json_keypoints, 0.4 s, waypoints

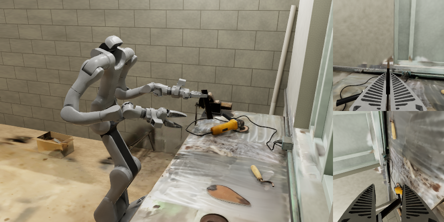R 497 -108 253, 77 56 -29, -39 5 -92, 73. L 555 264 312, 97 22 -9, 21 -98 -1, 6. Camera 956 -1673 911, -32 88 -34, 94 34 0
{"right": {"points": [404.2, -175.2, 288.5, 515.1, -110.2, 296.1, 479.1, -105.4, 210.4]}, "left": {"points": [438.1, 237.9, 322.9, 557.7, 250.8, 311.7, 552.0, 276.6, 312.0]}}

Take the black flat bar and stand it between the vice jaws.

{"right": {"points": [385.6, -195.8, 286.1, 496.4, -130.8, 297.9, 469.9, -138.1, 207.4]}, "left": {"points": [442.6, 278.2, 339.8, 555.8, 313.6, 319.4, 548.2, 332.1, 319.1]}}
